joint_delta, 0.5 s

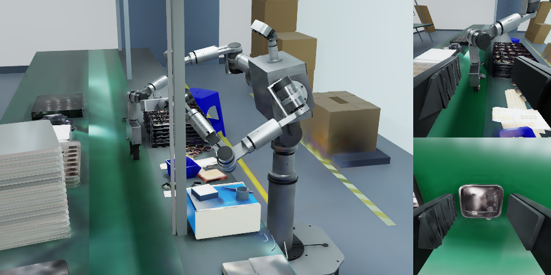R joints 2 76 9 -34 -91 -77 33, 704 -212 16, 0 -1 -100, -13 99 -1, 60. L joints 19 70 -66 -86 -84 53 26, 629 21 332, 13 -96 -24, -99 -14 0, 63. Base. Head 0 55. Camera 828 2115 931, -19 -92 -34, -98 20 0

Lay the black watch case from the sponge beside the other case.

R533471497448511464525499 L500500500500500500500499 B500500500
